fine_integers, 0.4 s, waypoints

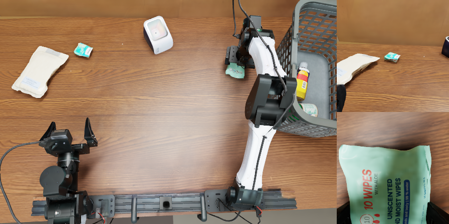R 527 -334 20, 19 -6 -98, -21 -98 2, 68. L 244 259 191, 99 6 -9, 6 -100 3, 98. Camera 50 -2 903, 30 -4 -95, -5 -100 3
52703,-33398,2046,30689,-3248,3078,6807,24399,25902,19058,-23034,-971,-21028,9761

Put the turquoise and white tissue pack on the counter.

53228,-33552,1458,30758,-3093,3555,9800,24399,25900,19087,-23025,-967,-21037,9761
